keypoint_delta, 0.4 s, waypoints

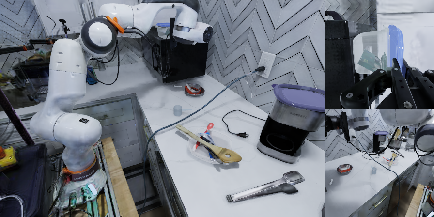R 54 135 1094, -44 -1 90, 3 -100 0, 10. Camera 544, -2 56 83, 100 4 0

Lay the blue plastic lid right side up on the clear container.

R499506498500518501500477499
